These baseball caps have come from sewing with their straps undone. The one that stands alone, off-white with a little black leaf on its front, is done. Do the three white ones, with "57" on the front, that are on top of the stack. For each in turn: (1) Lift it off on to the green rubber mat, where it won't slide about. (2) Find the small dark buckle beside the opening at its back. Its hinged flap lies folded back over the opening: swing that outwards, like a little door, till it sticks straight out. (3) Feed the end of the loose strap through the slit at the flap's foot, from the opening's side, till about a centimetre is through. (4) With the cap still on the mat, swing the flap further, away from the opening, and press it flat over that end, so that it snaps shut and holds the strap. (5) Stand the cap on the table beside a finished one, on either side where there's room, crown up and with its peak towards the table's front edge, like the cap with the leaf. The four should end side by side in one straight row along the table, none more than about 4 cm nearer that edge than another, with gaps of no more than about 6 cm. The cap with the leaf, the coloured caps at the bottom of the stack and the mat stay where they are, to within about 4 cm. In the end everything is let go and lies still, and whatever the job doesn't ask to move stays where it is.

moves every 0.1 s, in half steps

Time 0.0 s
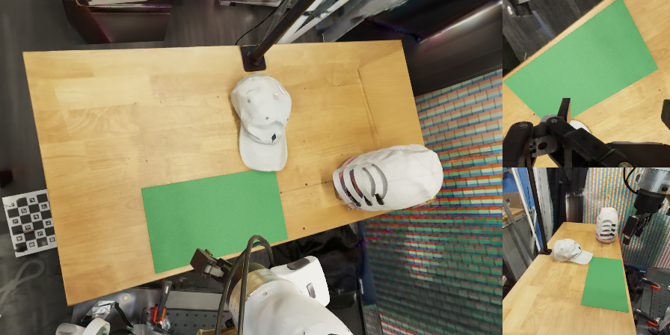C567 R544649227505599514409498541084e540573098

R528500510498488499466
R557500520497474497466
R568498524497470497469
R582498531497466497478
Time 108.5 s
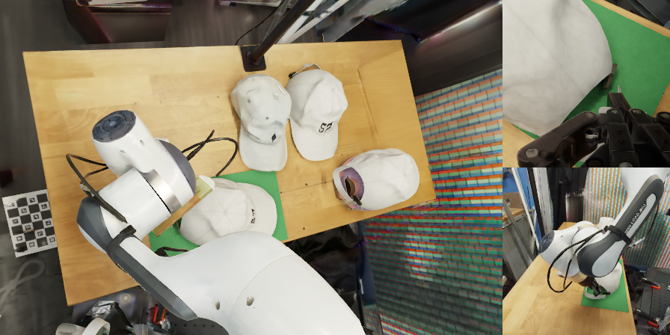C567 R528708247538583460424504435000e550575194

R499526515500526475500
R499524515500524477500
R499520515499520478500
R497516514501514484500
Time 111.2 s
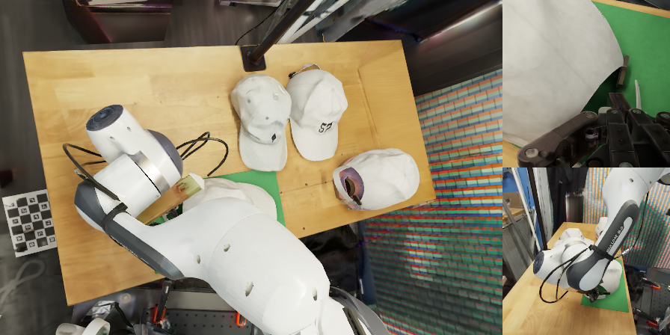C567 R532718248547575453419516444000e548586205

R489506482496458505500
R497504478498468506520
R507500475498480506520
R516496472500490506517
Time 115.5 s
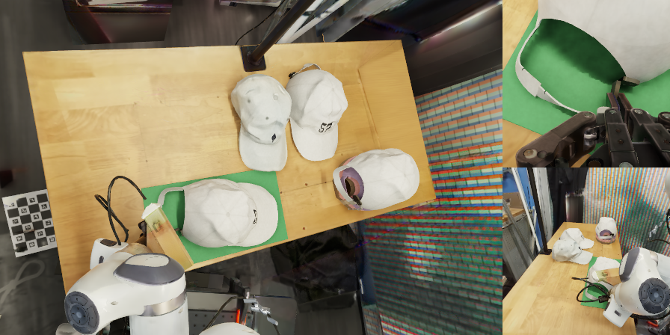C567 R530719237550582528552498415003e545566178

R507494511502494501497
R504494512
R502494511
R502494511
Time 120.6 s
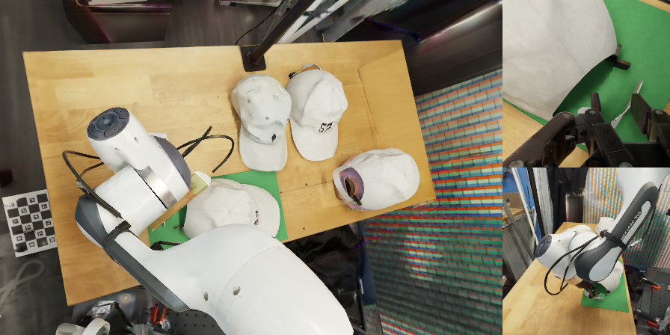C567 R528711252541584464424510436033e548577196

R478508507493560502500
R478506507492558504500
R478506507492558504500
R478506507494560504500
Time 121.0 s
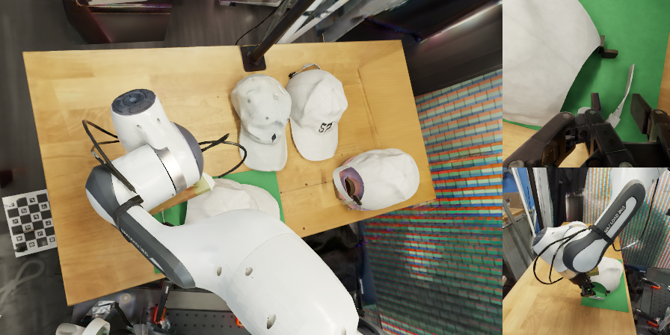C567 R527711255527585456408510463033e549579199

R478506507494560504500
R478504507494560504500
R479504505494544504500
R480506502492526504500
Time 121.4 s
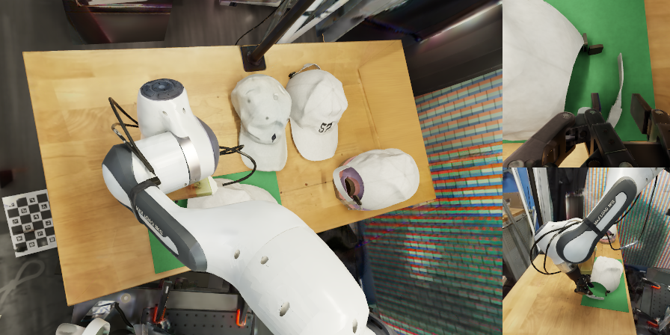C567 R526711256516586452402510485033e551580200

R482506498492514504500
R481508493492510506500
R482506492492508506500
R482506492492508506500
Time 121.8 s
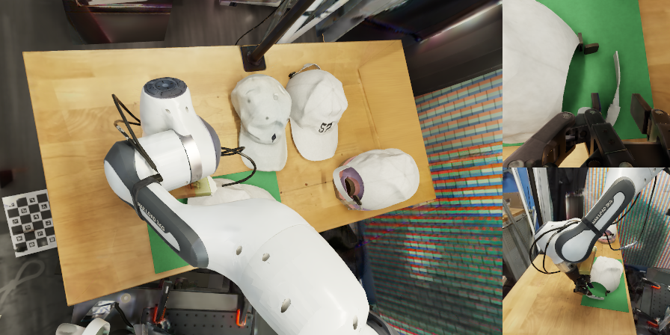C567 R525711257514586450401509489033e552581201

R487504494492506504500
R491502495495504502500
R494500498
R496498499
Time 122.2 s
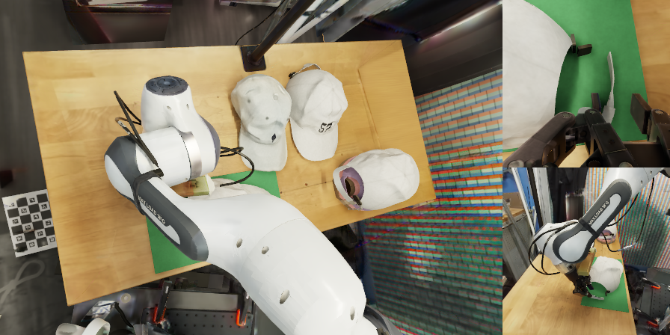C567 R524712256511585448401508491033e552582202

R498496499
R499496497
hold
hold
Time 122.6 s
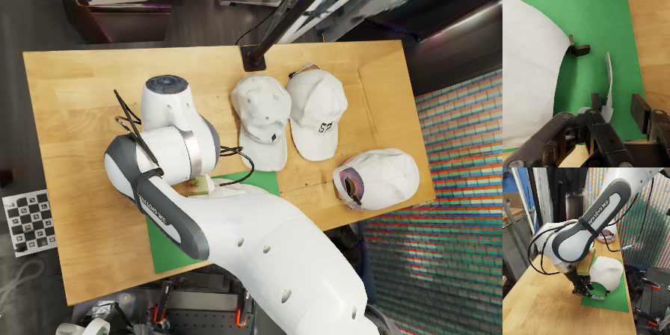C567 R524712256511585448401508491033e552582202

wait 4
R507504481494498498500
R510510465488498498500
R511518457486500497500
R509526456485500499500
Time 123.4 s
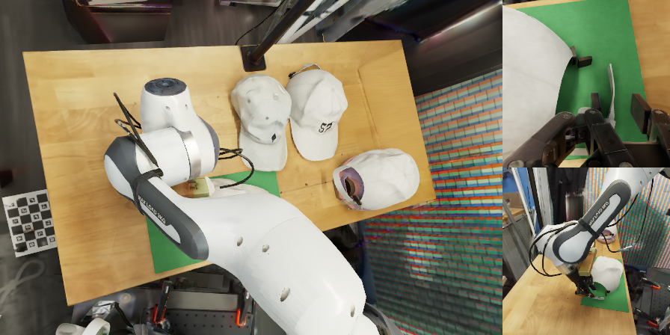C567 R525712252512582444401508491033e552583202

R505530466489500501500
R504532476494500500500
R503532486
R503532491
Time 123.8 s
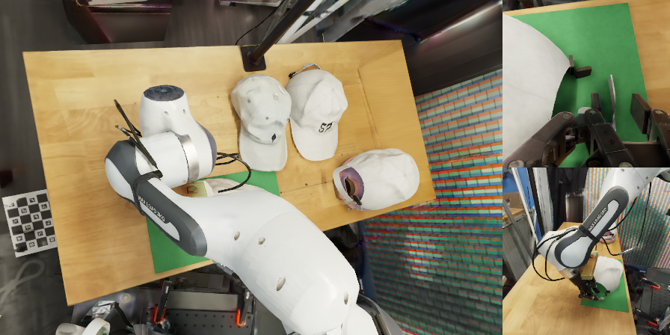C567 R525716248512579440401508490033e553585204

R503526497
R504520499
R505516504
R505514504
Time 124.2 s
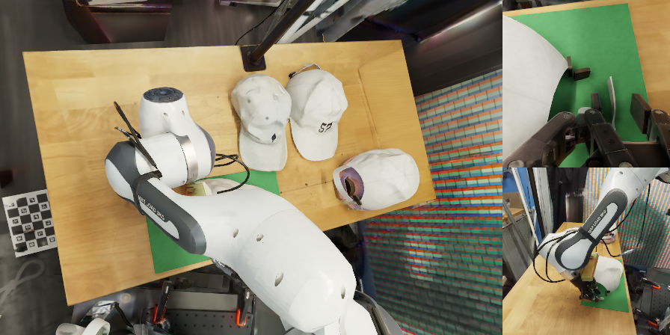C567 R525717248512579439401508490033e553585205

R506514506504500499467
R506514506504500499467
R505512504503500499471
R504508499501498498480
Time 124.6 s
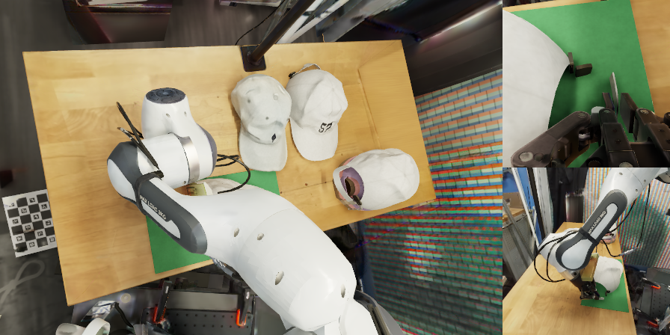C567 R525718248511579440401508491007e553585205

R503506499501498498488
R500502500
hold
hold
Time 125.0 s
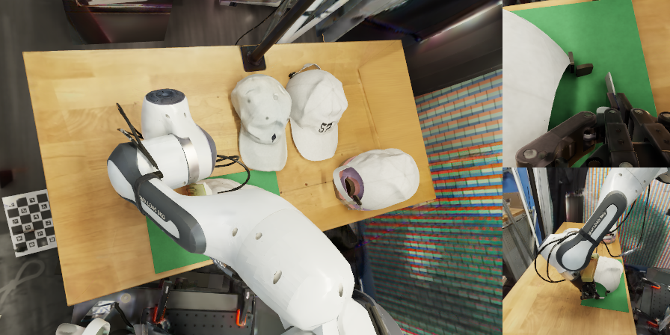C567 R525719248512579440401508491003e553586205

hold
hold
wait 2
R501494503502496501497
R503488503503490499497
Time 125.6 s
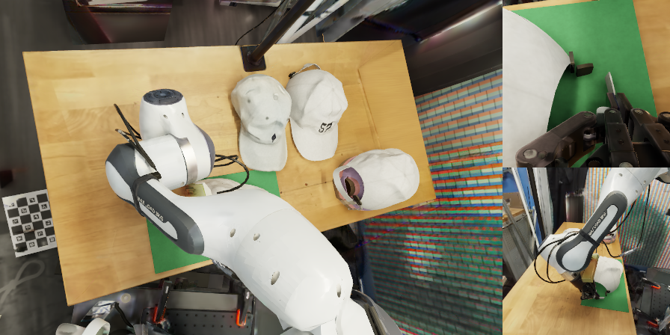C567 R525719248513579441401509490003e552586205

R509488505505476498497
R514488509508462494497
R518488508511452493497
R521490507511448493497
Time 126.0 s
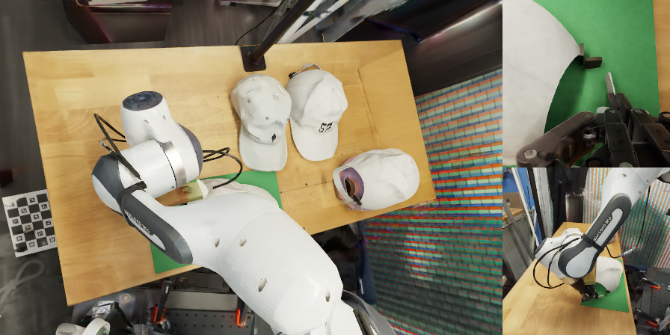C567 R526719249524580445404512476003e549585205

R525490502510462497497
R526490498506478500497
R531492496504490501497
R529492495
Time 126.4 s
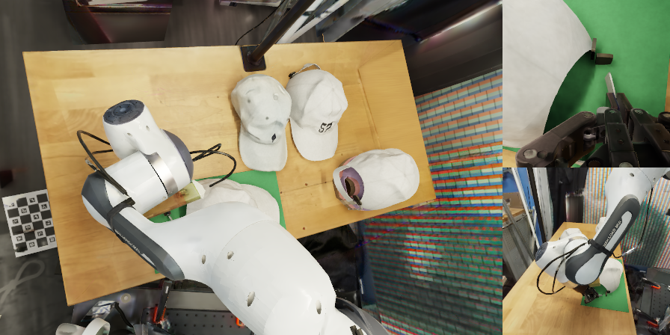C567 R527719250533582453408515463003e547583202

R527492497
R522492497
R520492496
R520492496
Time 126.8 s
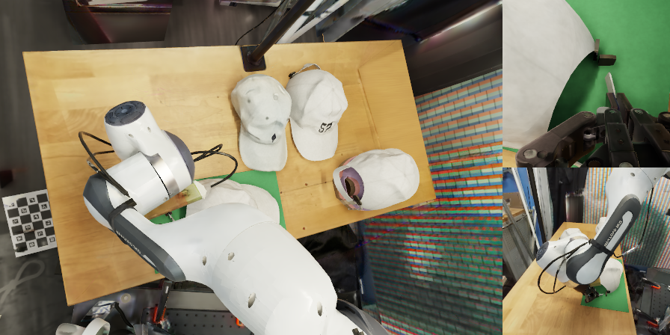C567 R528719250533582453409516462003e547583202

R520492496
R516492497
R510492497
R503492499
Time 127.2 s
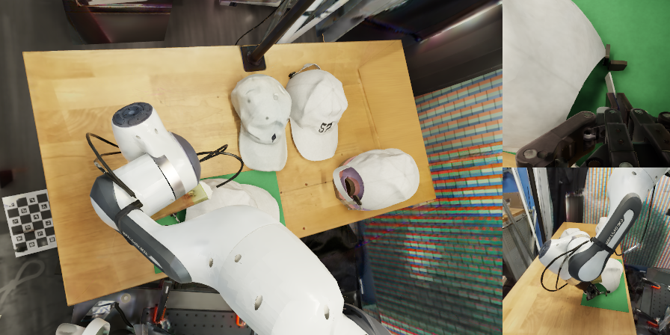C567 R531718249533582453409515462003e548582201

R496494499
R494498500
R492500499
R492502499
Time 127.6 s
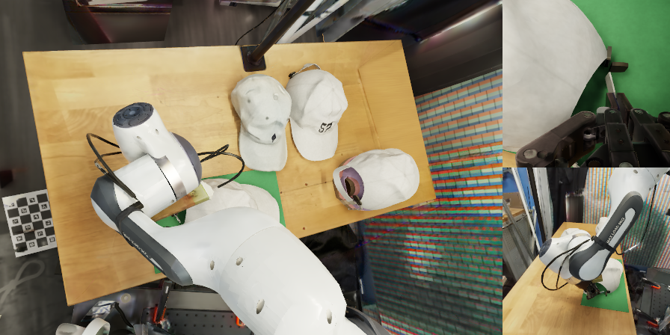C567 R531718249533582454409515461003e548581201

R494502500
R496502501
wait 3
R499502496
R501502490
R503502486
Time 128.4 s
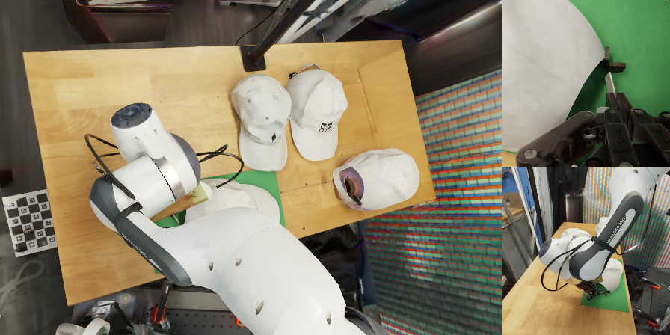C567 R531718249534582454409515461003e548581201

R504502482
R503500484
R502498488
R503494492
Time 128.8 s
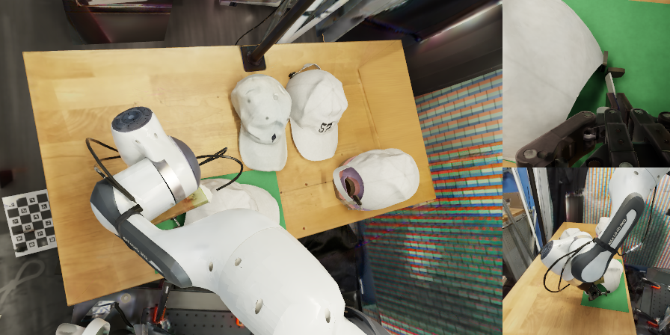C567 R531719247534582453409515461003e548581201

R501494496
R501492496
R501494496
R501496498
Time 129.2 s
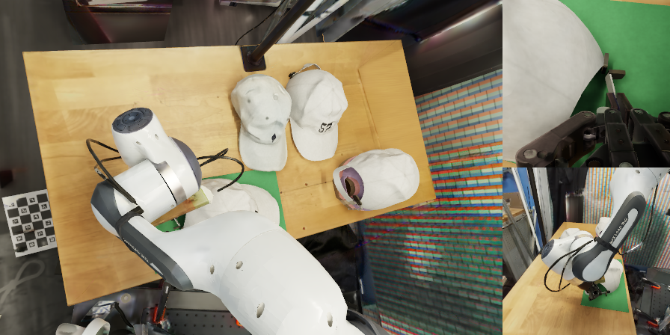C567 R531718247534582454409515461003e549580200

hold
hold
hold
hold
R496502499496498505497
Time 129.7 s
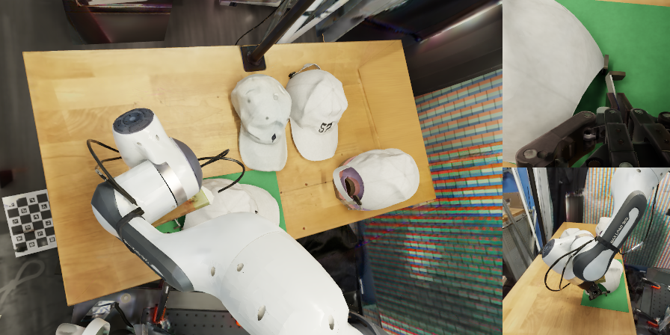C567 R531718247533582454409515461003e549580199

R496502499494496511497
R496502499490492516497
R498502499490490518497
R499504497493492514497
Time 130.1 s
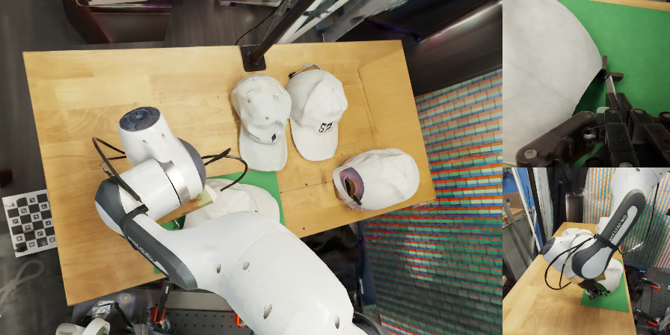C567 R531717246530582452409509460003e550580199

R499504496494494511497
R500504494495494507497
R501502492496494505497
R500502494497496503497
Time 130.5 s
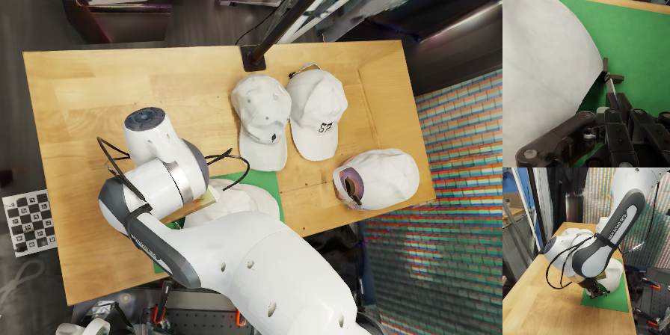C567 R531718246528583451409507459003e551580199

R499500496
hold
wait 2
R501500496
R504500495499494502497
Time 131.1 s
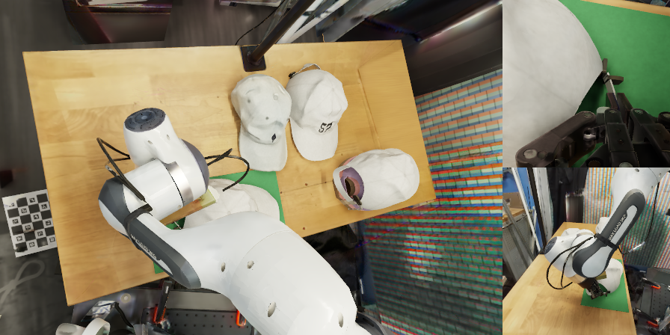C567 R531718245528582451409506458003e551580199

R506498494501492496497
R510498495503490492497
R512498496504488489497
R515498499507484486497
